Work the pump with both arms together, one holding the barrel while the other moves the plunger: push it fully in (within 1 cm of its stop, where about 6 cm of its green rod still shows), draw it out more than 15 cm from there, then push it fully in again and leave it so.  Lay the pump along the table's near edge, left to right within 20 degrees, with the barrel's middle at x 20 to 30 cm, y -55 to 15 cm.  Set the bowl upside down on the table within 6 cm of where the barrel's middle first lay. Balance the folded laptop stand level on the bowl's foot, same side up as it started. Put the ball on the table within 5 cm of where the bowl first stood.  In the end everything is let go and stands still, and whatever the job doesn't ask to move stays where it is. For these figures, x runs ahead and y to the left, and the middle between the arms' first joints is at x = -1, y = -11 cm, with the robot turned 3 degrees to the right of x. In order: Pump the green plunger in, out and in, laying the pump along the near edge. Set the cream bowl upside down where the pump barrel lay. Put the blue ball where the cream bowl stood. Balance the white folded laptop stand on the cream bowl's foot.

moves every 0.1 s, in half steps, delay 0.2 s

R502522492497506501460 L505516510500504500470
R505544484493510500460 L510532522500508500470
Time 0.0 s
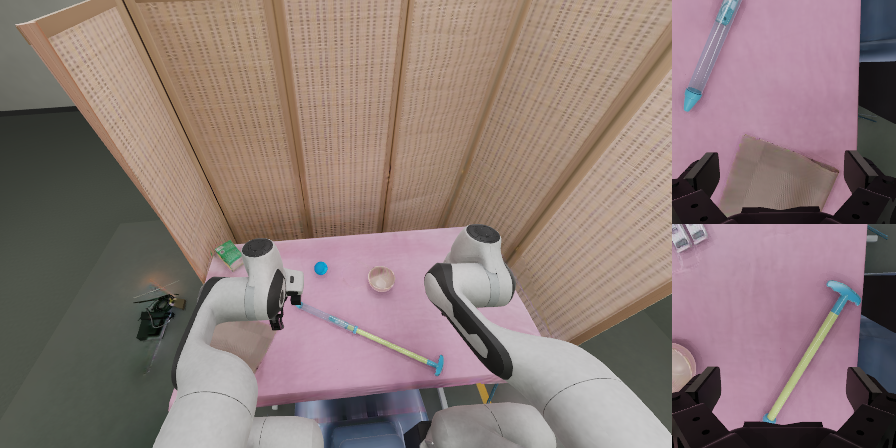C548 R573700352497600503505503400085e580618232 L449704345500600499505499400085e454617228

R508588467487522502460 L522564541500518500472
R511624458483530501473 L531596556498524499488
R514654450480536502487 L539624570496530500500
R514668446477540503500 L544640578493534500500
R511672443476542504500 L545646584493536500500
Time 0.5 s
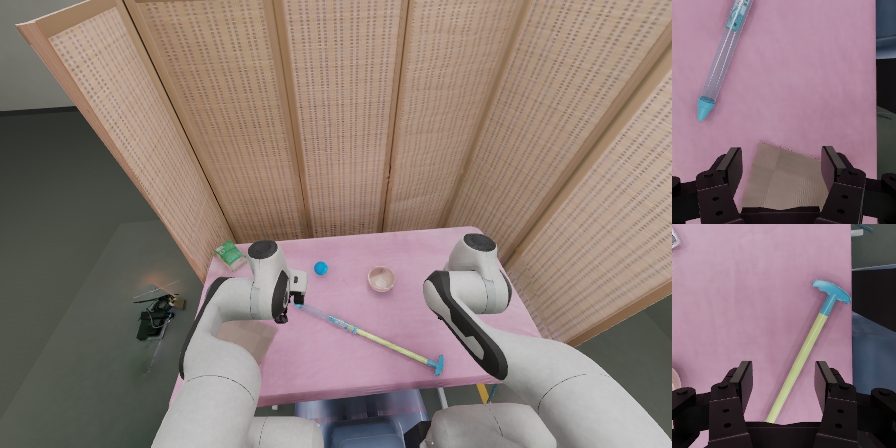C548 R574708349497600499498499400043e580617232 L451708350499600502499502400055e453615232

R511672443476544504500 L546646586493536500500
R510662445476542504500 L547642589493536500500
R510654448477540503500 L546638593494536499500
R508626460480532502500 L544630590494534499500
R507600469483526501500 L542622586494532499500
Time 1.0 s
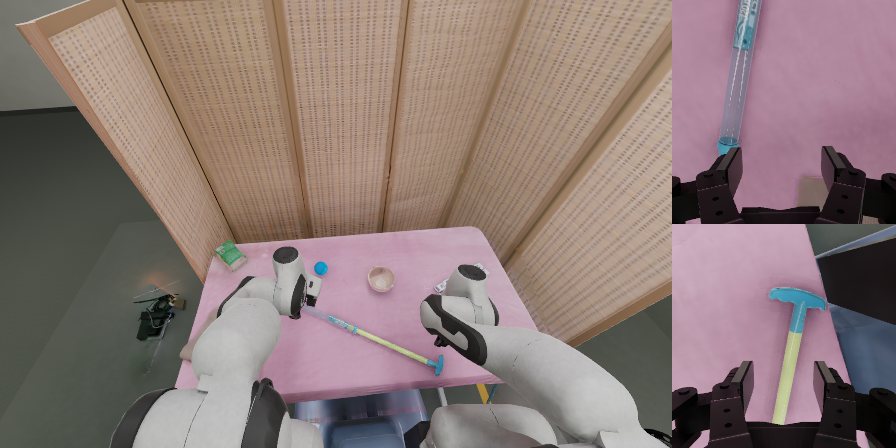C548 R577740337493599485472484405042e578612247 L459734365499600502476502403055e453610262

R503564483489518503500 L535600570496524500500
R501534494493512503500 L530580558497520498500
R500516500496508502500 L521552538497512498500
R498504503499506502500 L513528522498508499500
R499502506500506500500 L507514511
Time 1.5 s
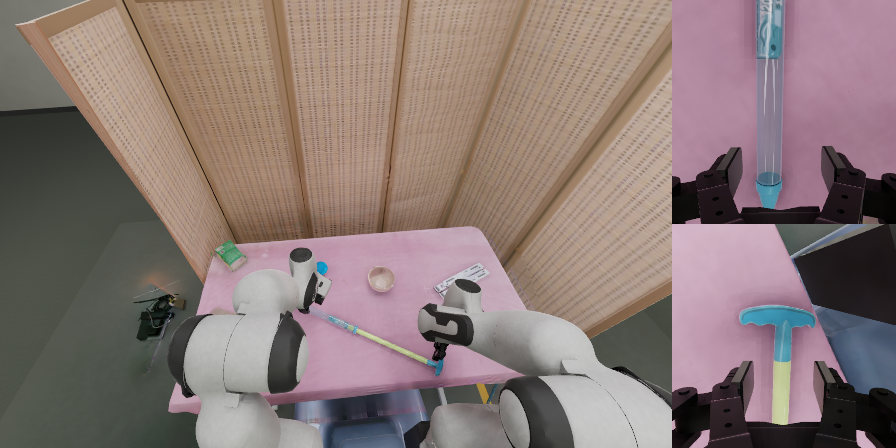C548 R579755332491597478462476411042e578609263 L465751376499600501461500408055e456613287

R498504503499506502500 L506506506
R499504502 L505506503
R499504502 L505508503
R502504501 L506508501
R502504501 L506508501
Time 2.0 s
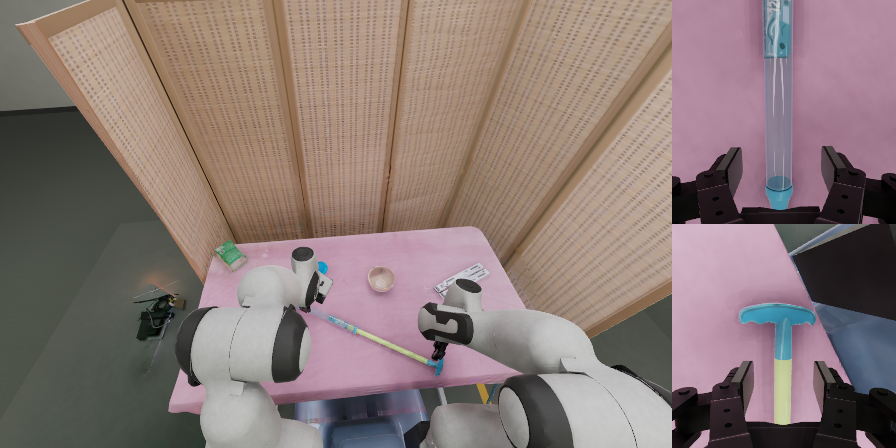C548 R578755332490597478460476412042e578609264 L465754379499600500459500409055e456615292

L503508502
L503506502
L501504503
hold
hold
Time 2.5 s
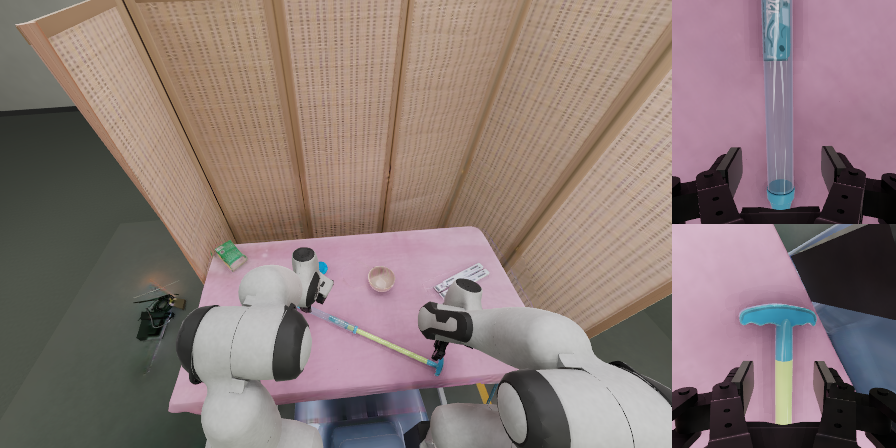C548 R578756332490597477459475412042e578609265 L466755379499600500458500409055e456615292

hold
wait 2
R497516498 L504516500
R493534496 L509532501
R489562491 L515562502
R484588481 L518588501
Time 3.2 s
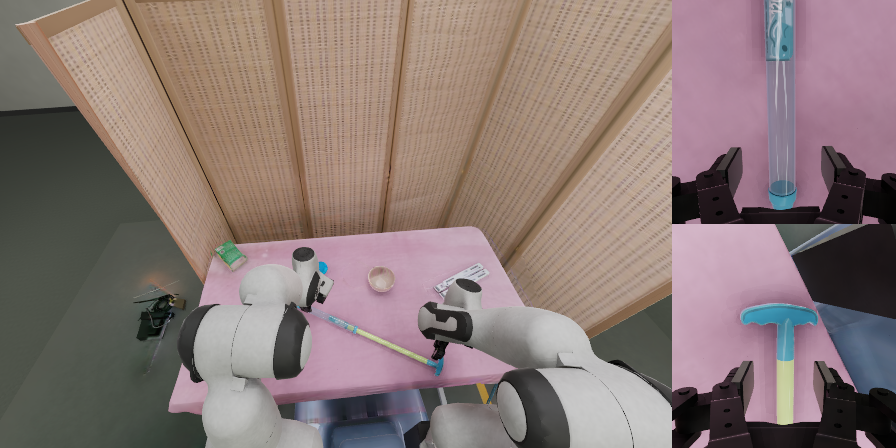C548 R579756333490597478459476412042e578609267 L466756379500600500458500409055e457616294

R482592475 L515592502
R483588474 L509588501
R486568480 L505566503
R489550487 L503546507
R490528494 L503522507
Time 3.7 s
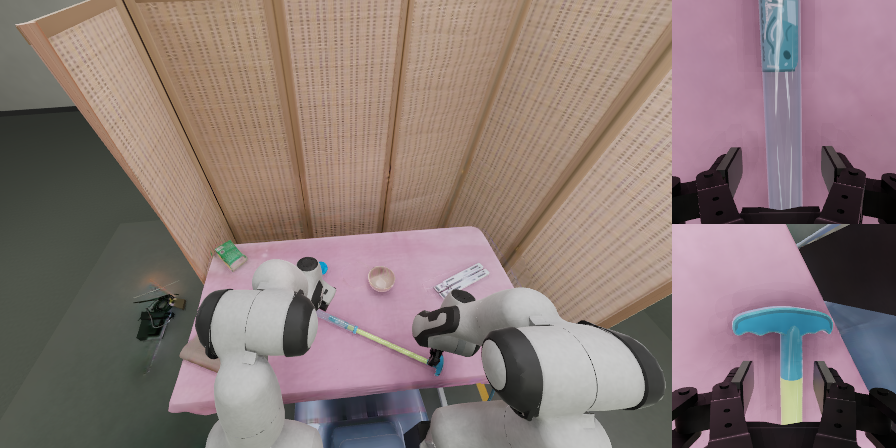C548 R577769330489597478457476413042e578610282 L468770379500600500457500410055e458620304

R491512499 L503508507
R491500499 L503496499
R491494492 L501490494
R491494492502496501460 L501490491500498500460
R491494492502496501460 L501490491500498500460
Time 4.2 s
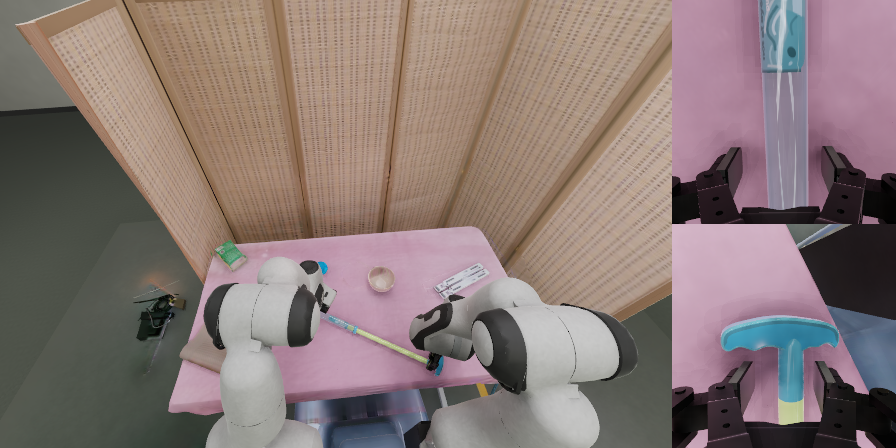C548 R577774329490597477457475413042e578612290 L468774379500600500457500410055e459623308

R491494492502496501460 L501490491500498500460
R489494491502496501474 L501490491500498500463
R489494491502496501483 L501492491500498500473
R491494492502496501483 L501492491500498500473
R491494492502498501483 L501492491500498500473
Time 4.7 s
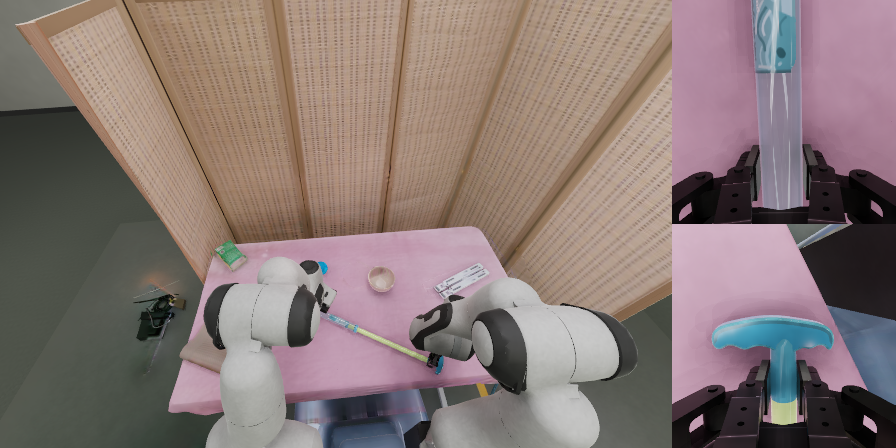C548 R577774329490597478458475413017e578612290 L469774380500600500457500410027e459623308

R491494492 L501492491
R491494492 L501492491
R491494492 L500492493
R491494492 L499494495
R491472492 L497474498
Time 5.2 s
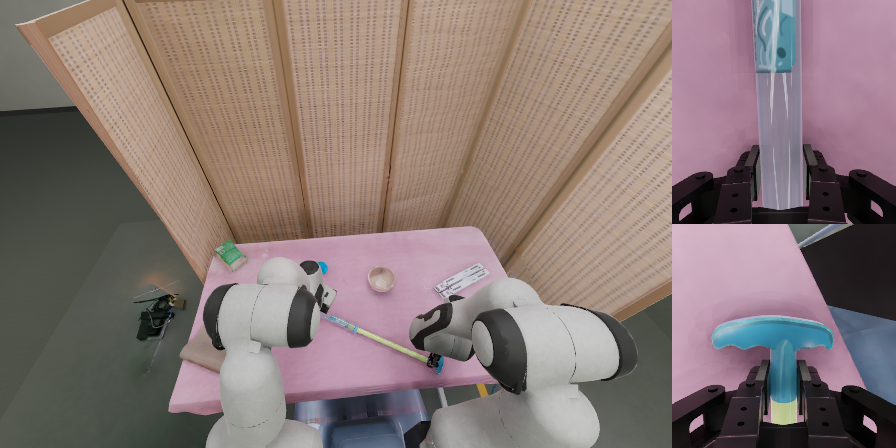C548 R577774329489597478458475412017e578612289 L469774379500600500457500410027e459623307

R491450492 L498454499
R491432495 L497440501
R494420494 L499432502
R499434495 L499450502
R505454491 L498472499
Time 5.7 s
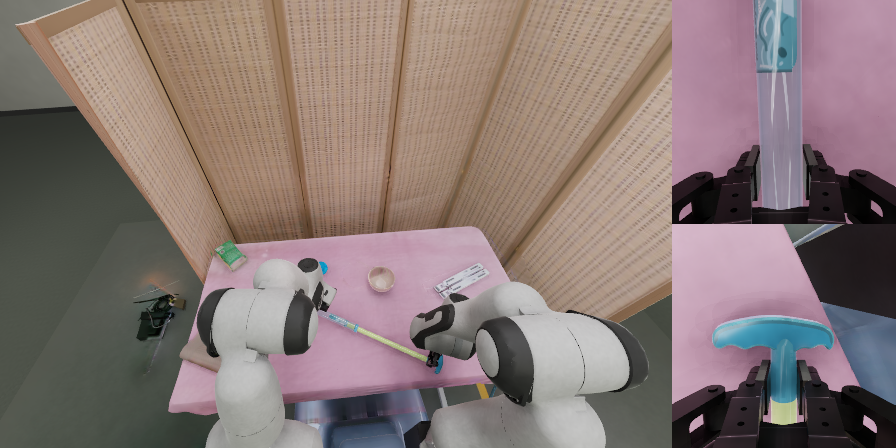C548 R576770329488597477459475412017e578611285 L469768378500600500458500409026e458620303

R509474489 L498492499
R510484487 L498504499
R511488490 L497510501
R511488493 L498508503
R510488495 L497508505
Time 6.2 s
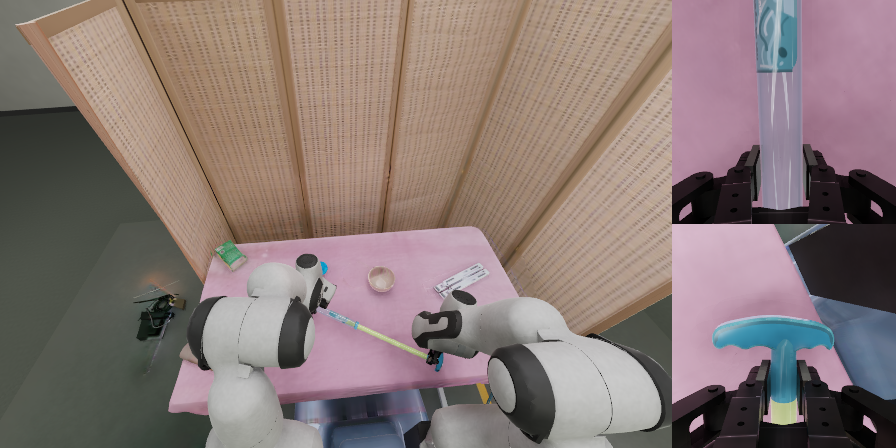C548 R575765329487597479459475412017e578609274 L469762378500600501458501409026e458617298

R508490495 L496506507
R504494498 L494506506
L496506507
L496506507
L497506505
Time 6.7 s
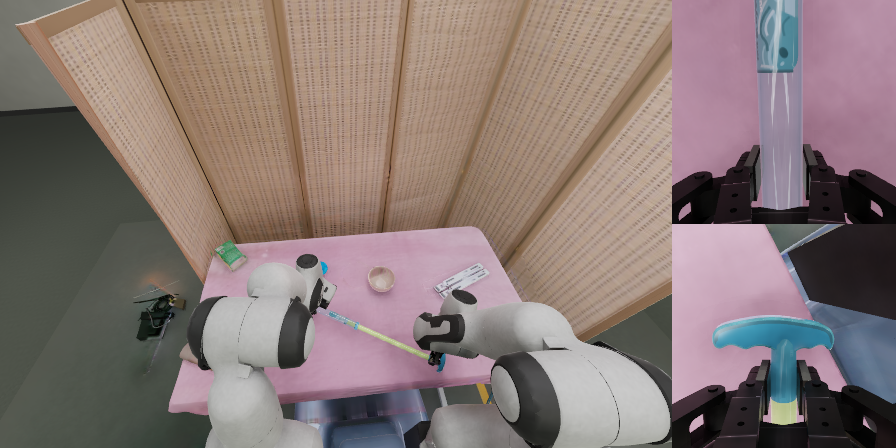C548 R576763328489597478459476412017e578609271 L469762378500600500458500409026e458617298

L499506506
L499504506
L499502506
L500500504
hold
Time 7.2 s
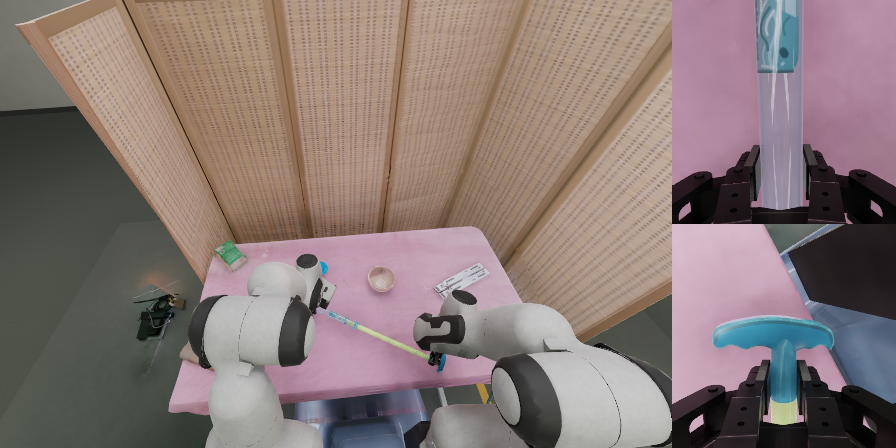C548 R576763328489597478458476412017e578609271 L469763378500600500458500409026e457618299

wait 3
R479502511
R459502522
R421502538
R384504553
R352506567 L505500496
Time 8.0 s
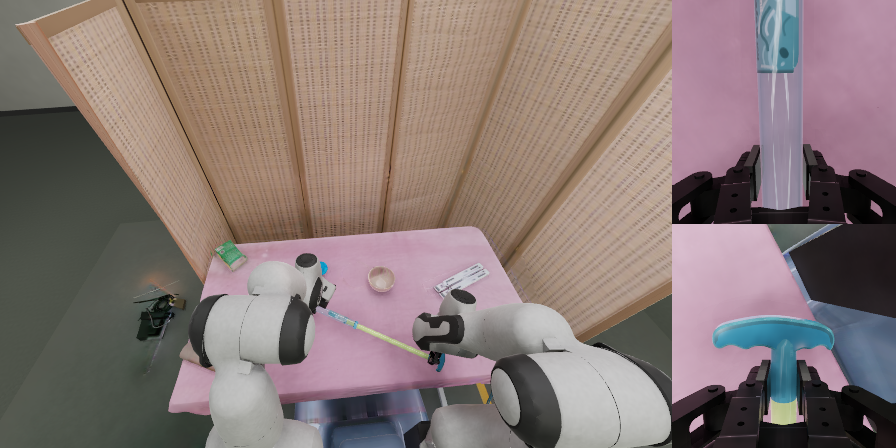C548 R575763329490597479458477412017e578609271 L468763379500600500458500409026e457618299

R336512574 L504502493
R331516578493500503490 L504502493
R330520580493500503490 L504502493
R338522575492500505490 L504502493
R345524570492500505490 L504502493
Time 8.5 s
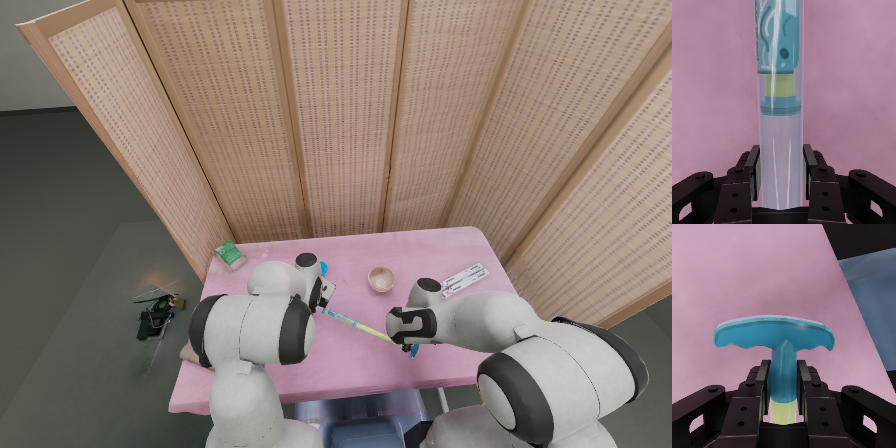C548 R551761340492598481458479411017e573610278 L468763379500600500457500409026e457618299

R369522558492500505490 L504502493
R391522549492502505490 L506502494
R413520539493502503490 L505500496
R428518534493502503490 L505500496
R451518524
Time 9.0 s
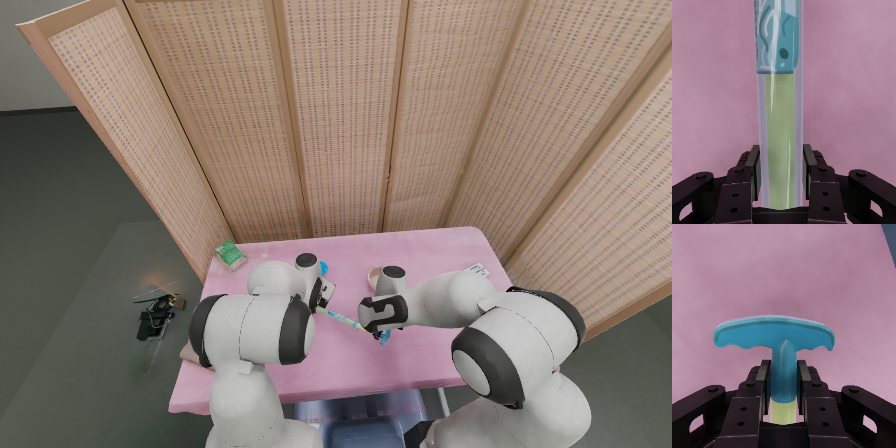C548 R528761351491598480459478412017e567613291 L468763379500600500457500410026e457618299

R457516521 L509498496
R479514511 L514498497
R500514500 L515498498
R538514483 L515498498
R575514466 L515498498
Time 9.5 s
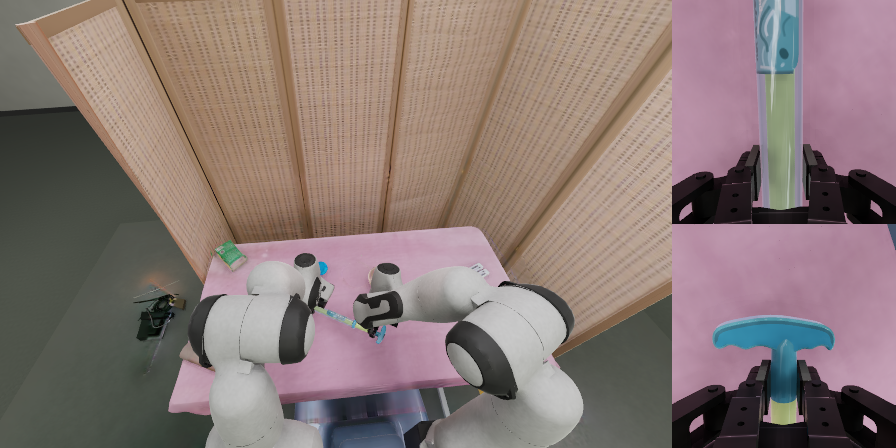C548 R525762352491597478459476412017e566614294 L467763379500600500458499409026e457618299

R614512447 L510498499
R641508433 L497496501
R653502424 L488496504
R654500423 L485496505
R642498427 L485496505
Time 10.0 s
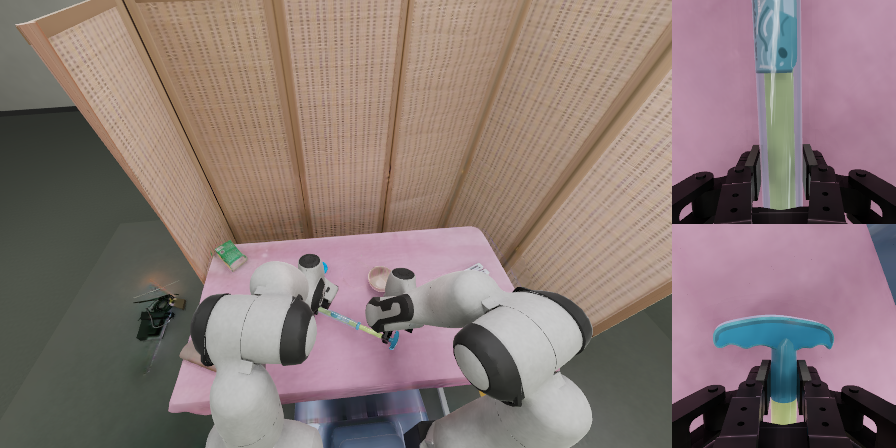C548 R540764346491597476459475412017e570613290 L470764378500600499457499410026e458618299

R630498432 L486496503
R603496446 L489496503
R580496457 L493496503
R548496475 L498496503
R526496488 L501496503
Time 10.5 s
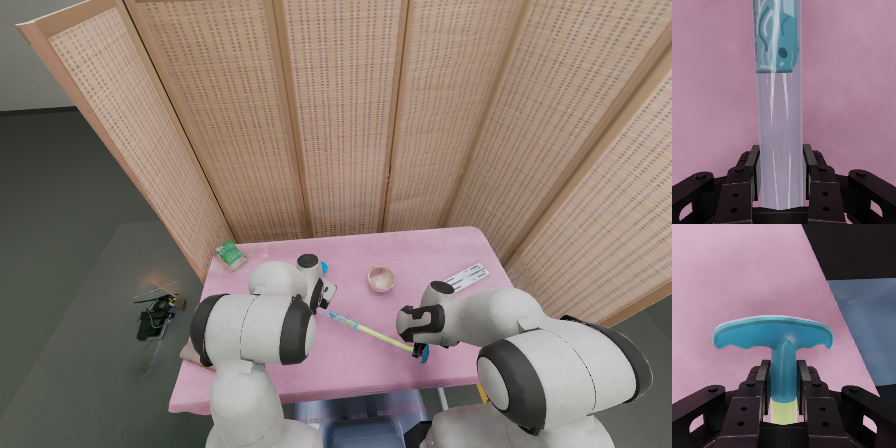C548 R564764334490597476459474413017e576610279 L469764378500600499457499410026e458618299

R491498504
R466500517
R424500536
R384500553 L504500498
R349504568 L508500495
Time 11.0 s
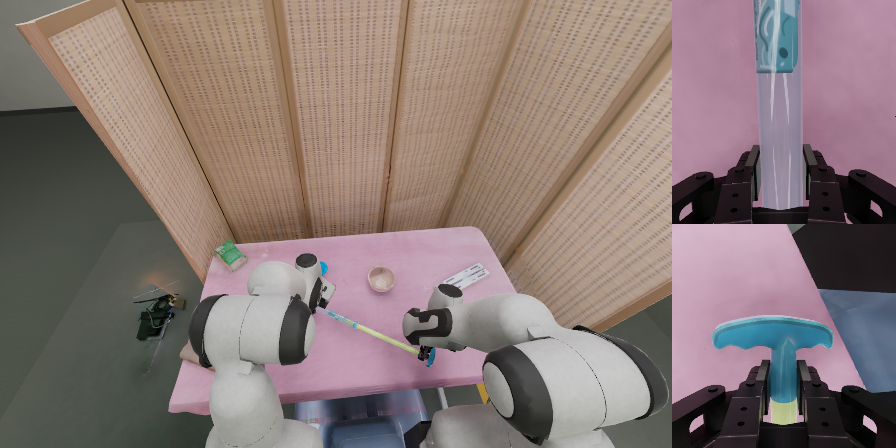C548 R567763332490597477458475413017e576610276 L468763379500600500457500410026e457618299

R330510577 L509502494
R327516578 L509504494
R329522579495500504490 L509504494
R354524568494502506490 L509504494
R373522559494502506490 L509502494
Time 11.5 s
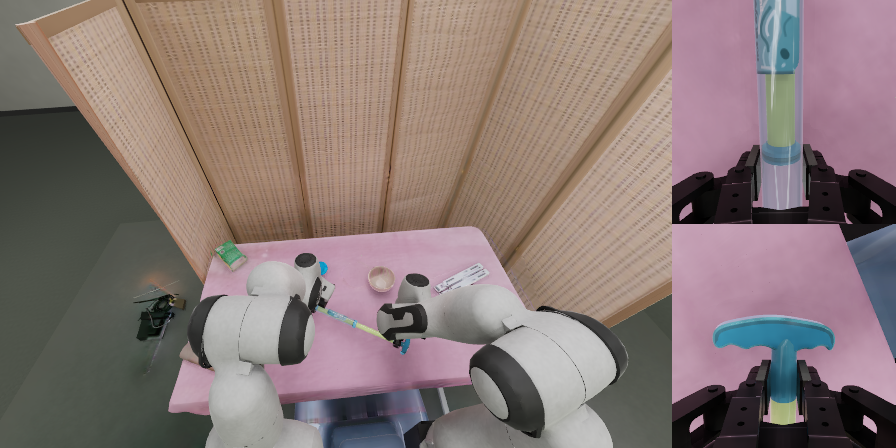C548 R544761343492598480459479411017e571611282 L467763379500600501458501409026e457618299

R402520546495502504490 L508502495
R421518538495502504490 L507502497
R447518526
R462516521 L505500499
R465514519 L510500499
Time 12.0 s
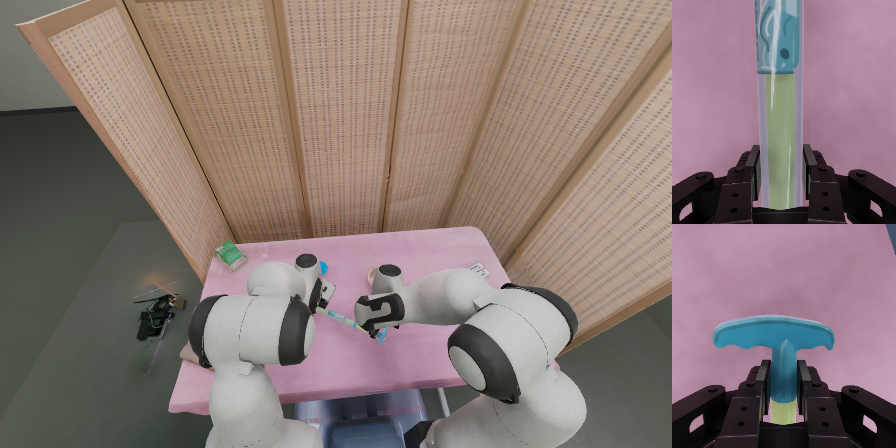C548 R526762351491597479459477412017e567614293 L468763379500600500458500409026e457618299

R465514519 L510500499
R465514519 L510500499
R465514519 L510500499
R465514519 L510500499
R465514519 L510500499
R456516522 L510500499
R446518528 L510500499
R437518530 L510500499
R431520533 L513500498
R434520532 L517500499
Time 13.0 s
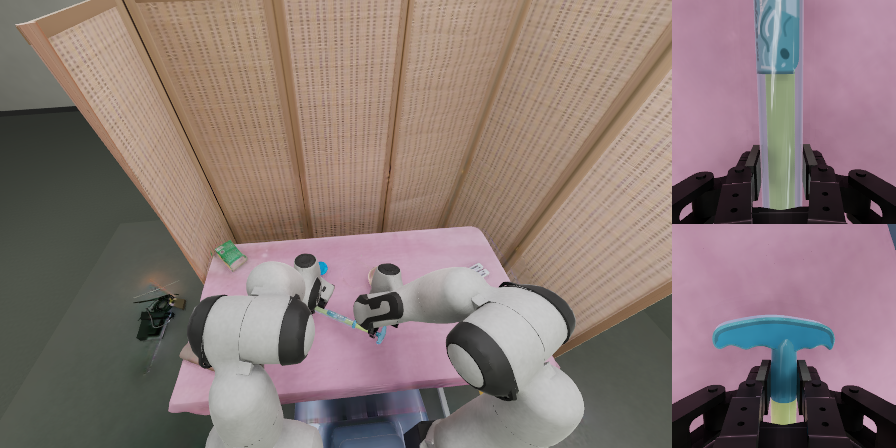C548 R525762352491597478459476412017e566614294 L467763379500600500458500409026e457618299

R437520530 L523500497
R441518528 L525500497
R444516527 L528500496
R444514527 L528500496
R444512527 L528500496
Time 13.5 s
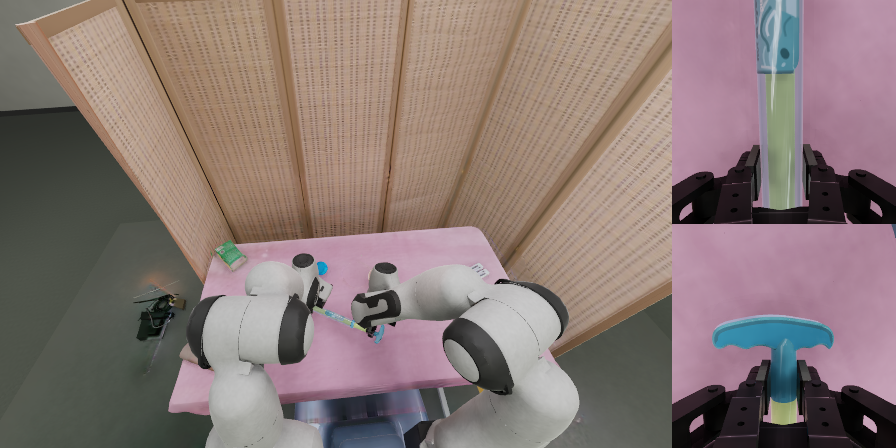C548 R524763352491597477459476412017e565615296 L465763379500600500459500409026e457618299

R444512527 L528500496
R444512527 L528500496
R469512521501494503490 L537500473498496499490
R493510512501486503490 L545502452498488499490
R528508496498472503490 L564502410496474500490
R559506484497460505490 L580500375496462500490
R578502472497450505490 L590496347497452501490
R587496464499446506490 L593490334498448499490
R572494459500446504490 L588488331500446500490
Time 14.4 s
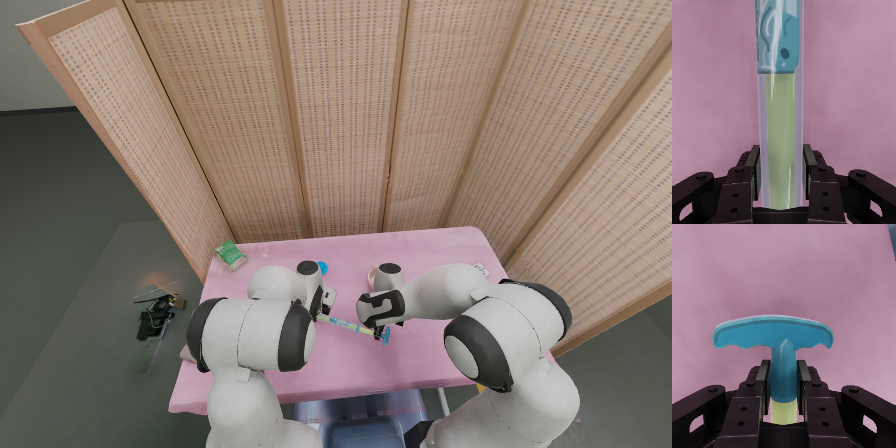C548 R532764350494596473472473408017e567615296 L470765368499600497472497404026e458616295

R556494457500446504490 L581488336500448500490
R531510468502458504490 L562506374502458501490
R513528478502468504490 L548524410503470499490
R497534493502482504490 L531530456504482498490
R489536503502490504490 L523532486504492498490
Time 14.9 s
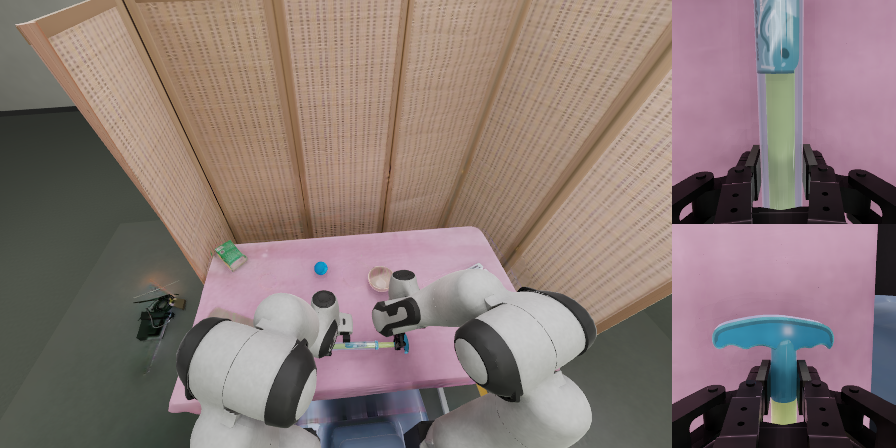C548 R548766341502595469503469405017e570613292 L483767339499600493504493400026e460612281

R485538510502494504490 L518532501
R484540511 L516534508
R485536510 L515530509
R485530510 L515522509
R484524511 L517516510
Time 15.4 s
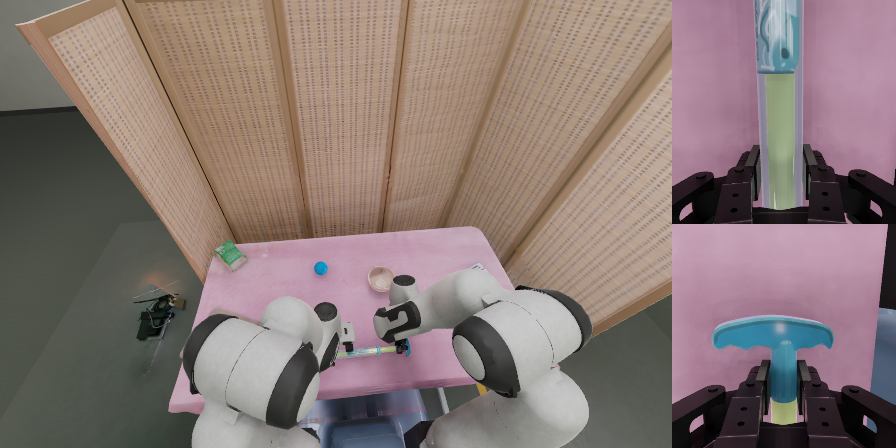C548 R549769339503595470508470405017e570614294 L485770334500600495509495401026e462612282

R486520512 L516512512
R486518512 L516510512
R486516512 L518510513
R487514511 L517508515
R487510511 L517506515
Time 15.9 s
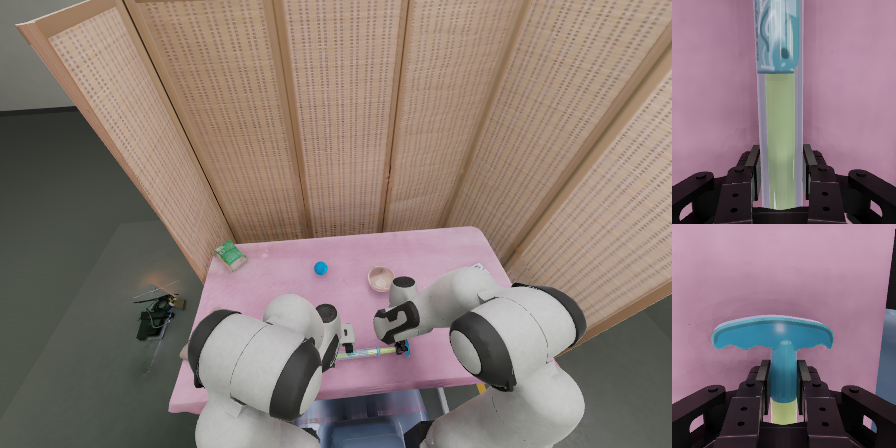C548 R549771339503595470509470405017e569614296 L484772333500600494510494401026e462613284

R487508511 L517504515
R487508511 L518504516
R487508511 L518504516
R494510506 L509504508
R500514500 L500506500
R500514500502500501525 L500506500501502498526
R500512500502500501525 L500506500501502498526
R501510498500500500525 L502506501501502498526
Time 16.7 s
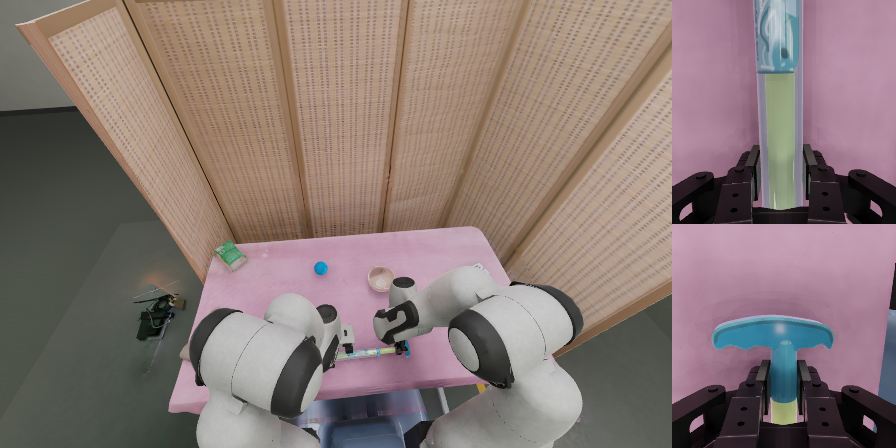C548 R548772339503595470509470405017e569615297 L484772333500600494510494401026e463613285

R503510495498500499517 L501504503501502498518
R503508490498500499505 L499504509503500499505
R505508491 L498502511
R505508491 L497504510
R504506493 L496504507
